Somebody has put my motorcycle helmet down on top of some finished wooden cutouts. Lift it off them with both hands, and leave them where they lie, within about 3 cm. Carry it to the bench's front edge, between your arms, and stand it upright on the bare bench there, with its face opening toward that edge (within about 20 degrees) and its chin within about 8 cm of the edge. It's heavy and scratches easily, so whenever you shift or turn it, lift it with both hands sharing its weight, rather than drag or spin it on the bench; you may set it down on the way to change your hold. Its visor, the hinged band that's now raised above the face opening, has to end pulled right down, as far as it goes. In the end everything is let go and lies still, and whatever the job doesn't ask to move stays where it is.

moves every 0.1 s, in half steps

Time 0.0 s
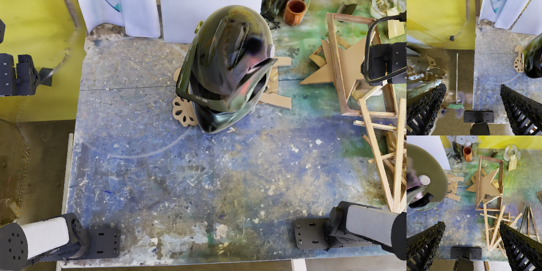C569 R589632338496588547600501506094 L412634332499589545600499506094

R480506504494502512480 L524500517496506493480
R459514511489504523480 L549500536492512483480
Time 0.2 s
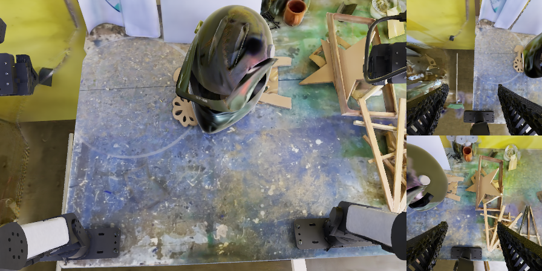C569 R589633338496588546600502505080 L413634333500590544600498504080

R454516513485504526489 L558500540492514481489
R439514512483504533500 L570500539488514476500
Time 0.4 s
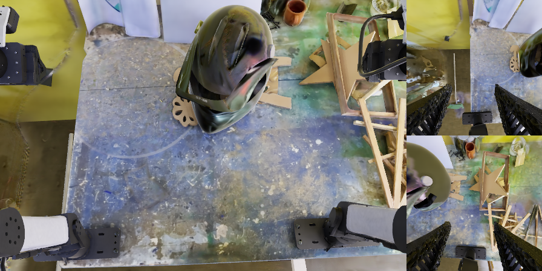C569 R586636340491590542600508504075 L417635338505591542600495500074

R434508509483508535500 L579500531488514472500
R435500504485508534500 L578496527488512472500
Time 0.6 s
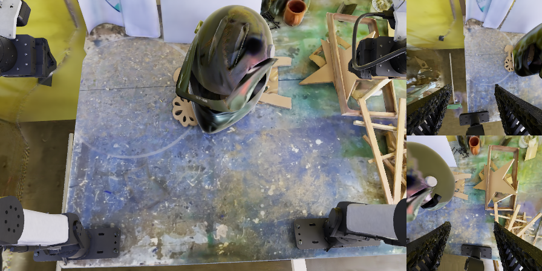C569 R583637341487591539599513503075 L421635341509591540600492497074

R433500505484510537500 L582504527485512471500
R431500503482510537500 L585508524485512469500
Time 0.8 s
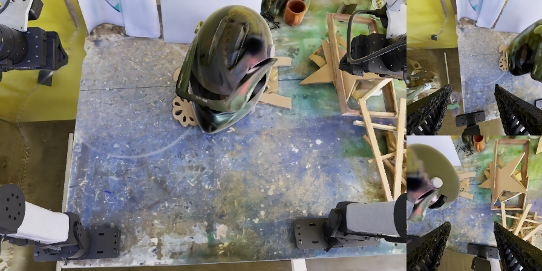C569 R579638342481591536598520501075 L426636344515592537599486494074

R431500505482508537500 L585508522485512469500
R427502504482508537500 L589510521483512469500
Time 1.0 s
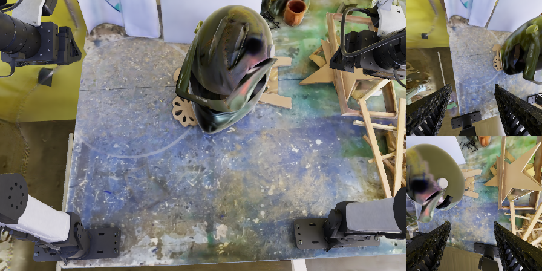C569 R574640343475591532596527498075 L432638347522592534598480491074

R425502503480510537500 L593510520483512469500
R426500500481510535500 L592508516483512471500
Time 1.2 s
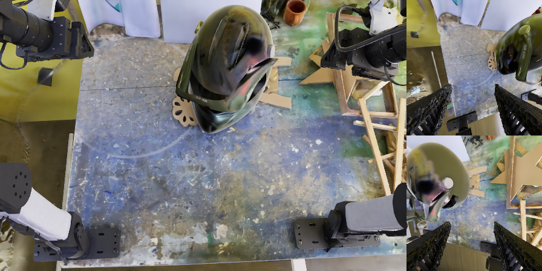C569 R570641344469591529594534495075 L438639350527591530596475489074

R422502501480510537500 L594510509481512469500
R422504501480510537500 L597508505481512469500
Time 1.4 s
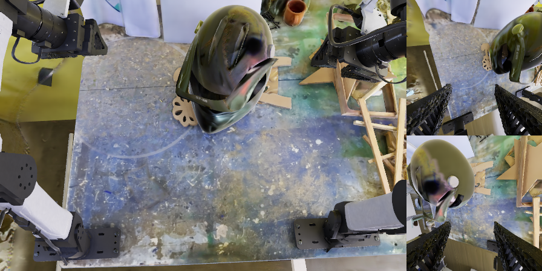C569 R564641344462589525590542490075 L446641353535590525594468486074

R425506503480510537500 L593506502481512471500
R425512503478510538500 L598508496481514471500
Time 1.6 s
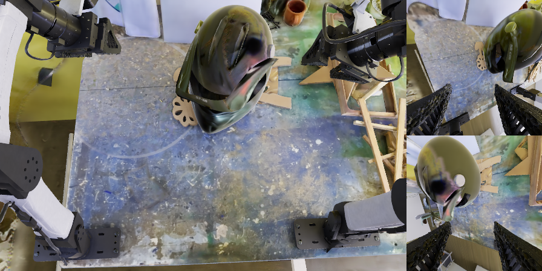C569 R559642344456587522587548487075 L452643354540589521591463484074

R423518503476510538500 L599508494479514470500
R425518503477508536500 L597508492479512472500
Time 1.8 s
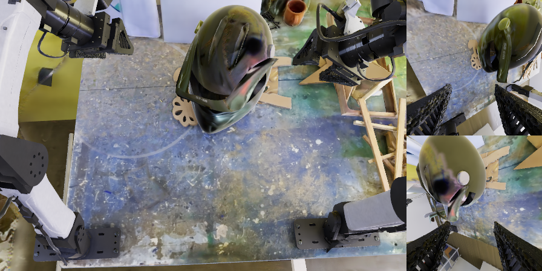C569 R554644344450585519583553482075 L459644354545588516589457483074

R422516501477508536500 L599508494481512469500
R424514501477508536500 L599510494481512469500
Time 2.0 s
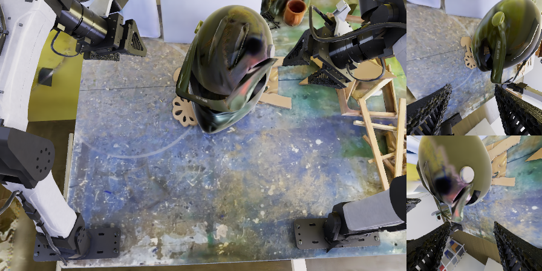C569 R550645344446583516580556479075 L464646354549587511587454482074

R429512502477508536500 L596508497483512471500
R445506502482506529500 L572504502488508476500
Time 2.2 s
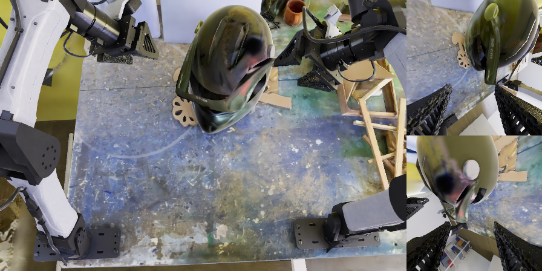C569 R545647344440579513575562474075 L472648353554584504583447482074

R453504502485504526500 L564502504491506477500
R457504500487504523500 L556496504493504479500
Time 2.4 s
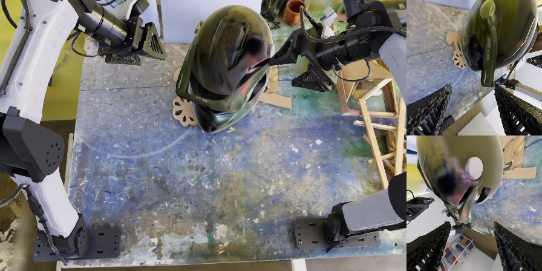C569 R543648345436576512571564472075 L475649354557582503581445482074

R458506495486502522500 L558498501493506479500
R460504495486502520500 L553504500492506481500
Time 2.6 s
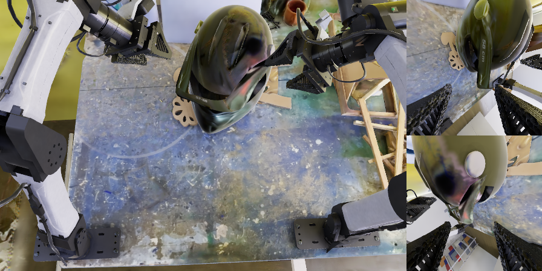C569 R540649344434574511569566470075 L478649354559581502579442481074

R466500495490502519500 L547506500492506483500
R470500496489500517500 L541506499490504484500
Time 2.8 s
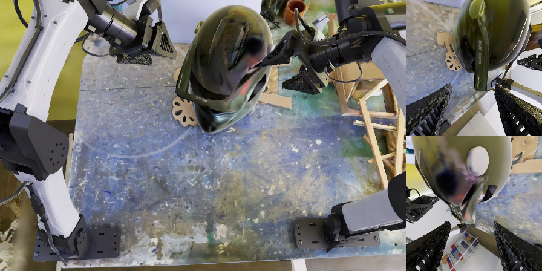C569 R539649344432573510567567468075 L481649354561579501578440481074

R472500496489500515500 L536506498491504486500
R472498496491500514500 L536508496489506486500
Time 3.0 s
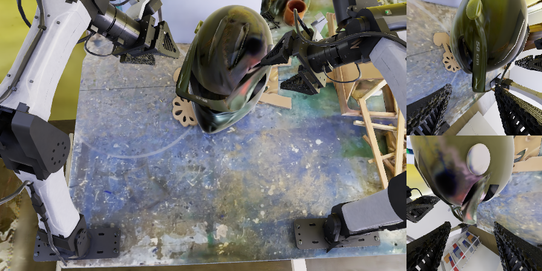C569 R538649345431572510566568467075 L482650355562578500577439481074

R472500494491500514500 L536510494489506488500
R474504494491498514500 L536508494491506488500
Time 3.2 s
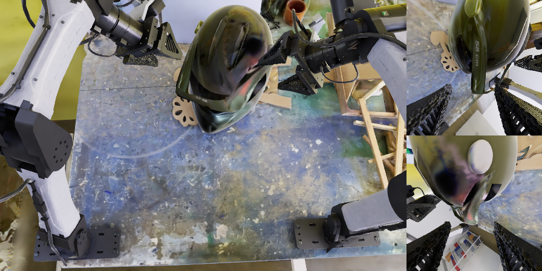C569 R537649345430571510565568466075 L483651355563578499576438482074

R480500494492498512500 L530502495493504487500
R483496496494498510500 L523498495493504489500
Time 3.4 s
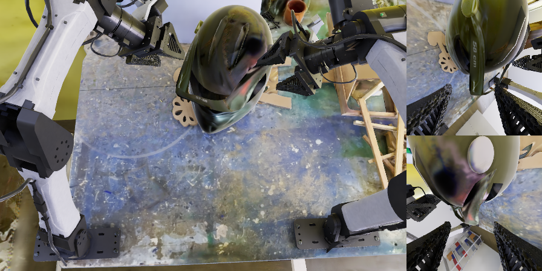C569 R536650345429570509564569466075 L485651355564577498575437481074

R484496493494498508500 L517500494492502492500
R486498493494498508500 L515502495492502492500
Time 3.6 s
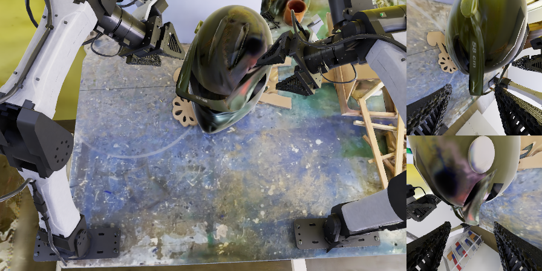C569 R536650344429569509563569466075 L485651355564577498575437481074

R486498493494498508500 L515502495492502492500
R488498494494498508500 L515502495492502492500
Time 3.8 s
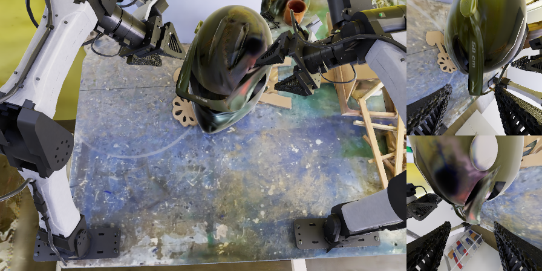C569 R535649344427568508562570465075 L485651355565576498574436481074

R493500495495498505500 L513502495494502493500
R498502498 L509500496497502495500
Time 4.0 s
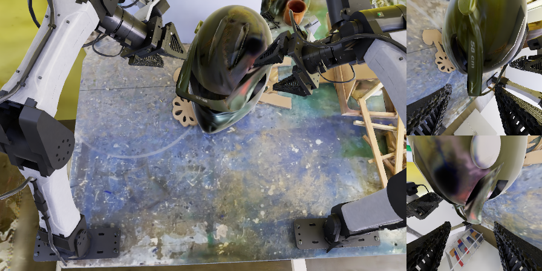C569 R534649344427567507561571465075 L486651355566575496574435482074

L507498496
L503500497
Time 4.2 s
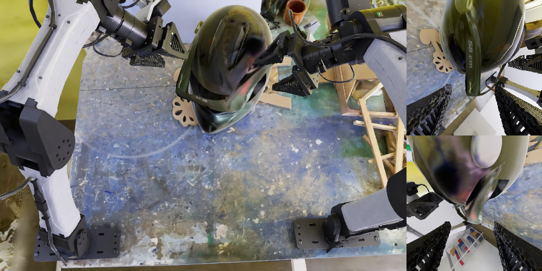C569 R534649344426567507561571464075 L487651354567574495572433482074

hold
hold
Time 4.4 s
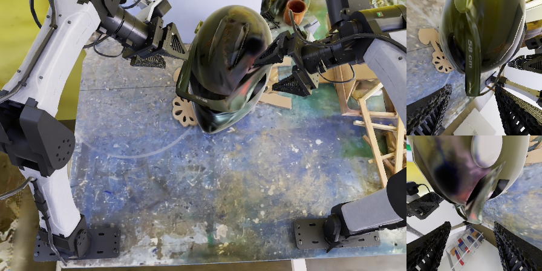C569 R534649344426567507561571464075 L487651354567574495572433482074

hold
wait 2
R484518500500502498500 L512516497500500502500
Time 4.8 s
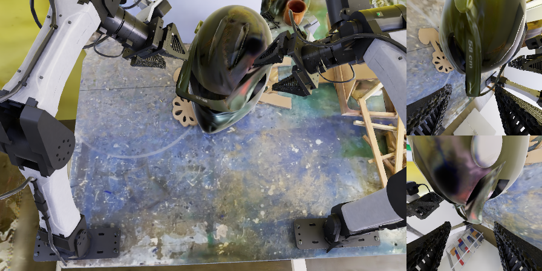C569 R534649344426567506561571464075 L487652354567574495572433483074

R469530499 L524530497
R465530500 L524528497
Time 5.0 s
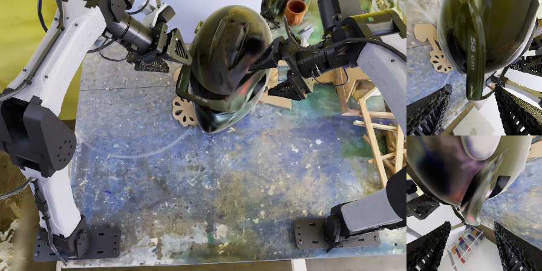C569 R531653342426567503561570463075 L489656353567574492573433484074

R469518509505504497500 L523516503
R476512520509506496500 L519506510508498500500
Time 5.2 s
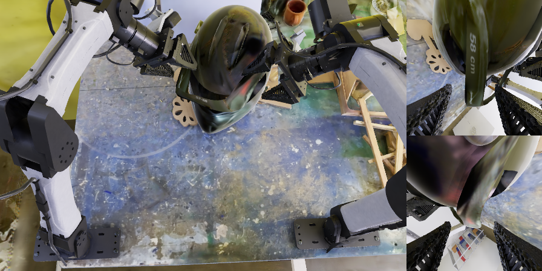C569 R529655342426567502561569462075 L492658352567574491572433484074

R484508520509506496500 L510502510509498502500
R486512518509506496500 L510502506509498502500
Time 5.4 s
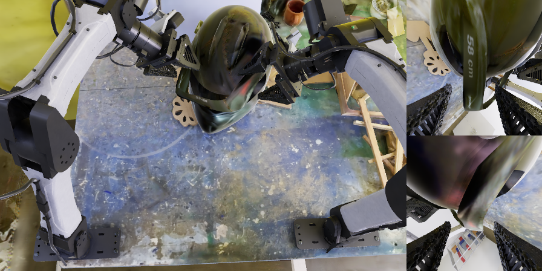C569 R527656342426567503561570462075 L493659353567574492572433483074

R489512517509506496500 L508506506507498503500
R487514515507506496500 L507508505505498503500
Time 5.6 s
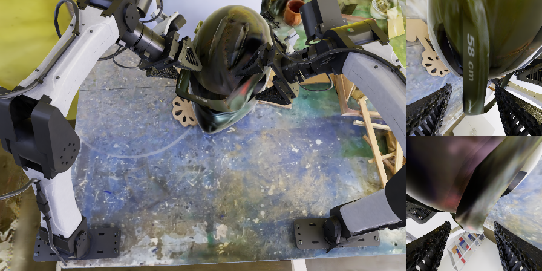C569 R526657342426567503561570462075 L494660352567574491572432483074

R491506516509506496500 L504500507507498503500
R491506516509504496500 L503502505507498505500
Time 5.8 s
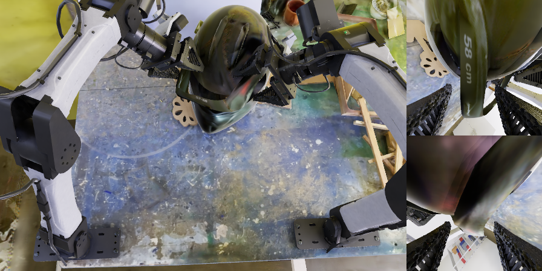C569 R525658342426567503561570462075 L495661353567573492572432483074

R491508516509504496500 L503506505507498505500
R491510514507504496500 L505508505507498505500
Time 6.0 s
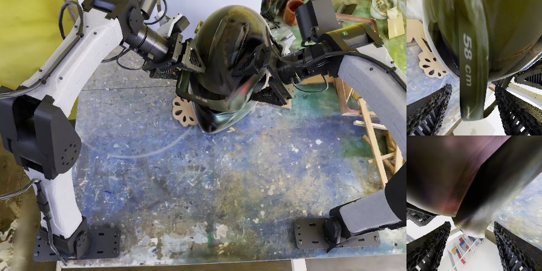C569 R524658343425566504561570462075 L496662352567573491572432483074

R491512514507504494500 L503508505507496505500
R493508516507504494500 L500502508507496505500
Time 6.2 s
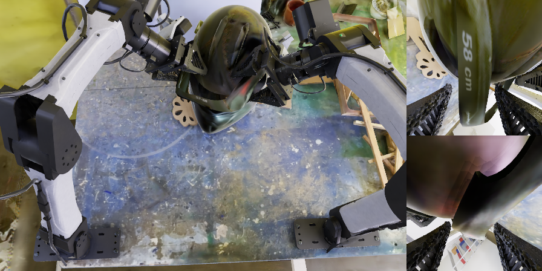C569 R523659343425567504561570462075 L497663352567573491572432483074

R497506515507504494500 L496496509507496505500
R501504514507504494500 L494490510509496504500
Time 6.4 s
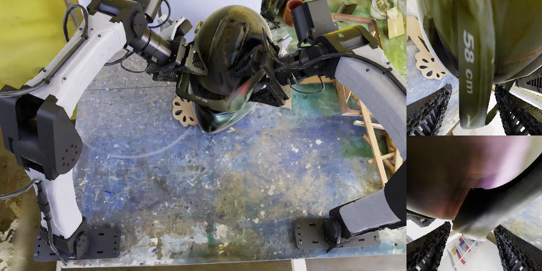C569 R523659343425567504561570462075 L497664352568573491572432484074

R501504514507504494500 L492490508509498504500
R501504514507504494500 L492490508507498505500
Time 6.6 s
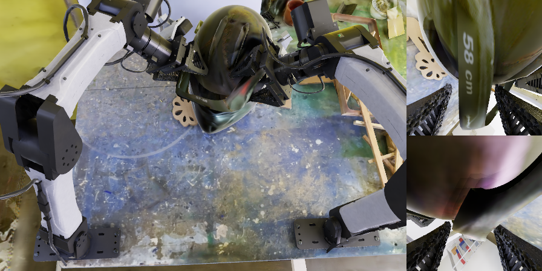C569 R523659343425567504561570462075 L497664352568573492571432484074

R501504514507504494500 L491490506507498505500
R501504514507504496500 L493490506507498505500
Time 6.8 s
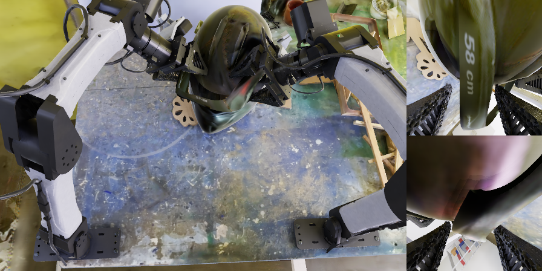C569 R523659343426567504561570462075 L497664352567574492572432483074

R503502512505504497500 L493490506507498505500
R503502512506502499500 L493490506507498503500
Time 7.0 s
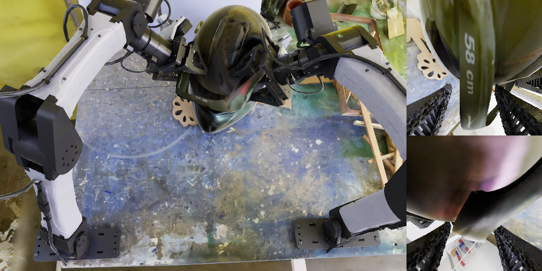C569 R523659343427568506561570463075 L497664353567574492572433483074

R502502510506502499500 L495490505505498503500
R501500504 L497490503
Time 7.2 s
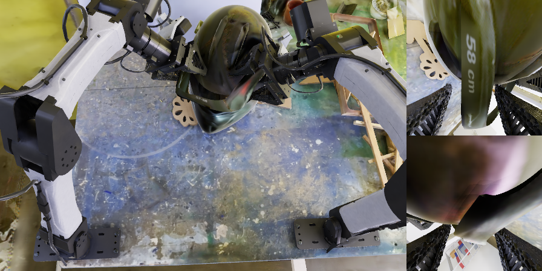C569 R523660344427568507561570463075 L497664353566575493573434483074

L498490502
L498490502
